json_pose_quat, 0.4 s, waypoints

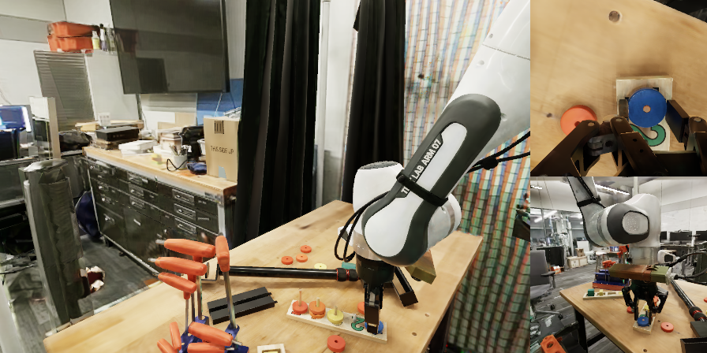R 348 -88 30, -7 -4 -100, -37 93 -1, 36. Camera 132 450 497, 68 -68 -26, -71 -71 -1
{"arm": {"position": [0.348, -0.088, 0.030], "rotation": [0.036, 0.187, -0.982, 0.014], "gripper": 0.036}}

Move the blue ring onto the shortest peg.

{"arm": {"position": [0.344, -0.085, 0.029], "rotation": [0.044, 0.192, -0.980, 0.008], "gripper": 0.051}}
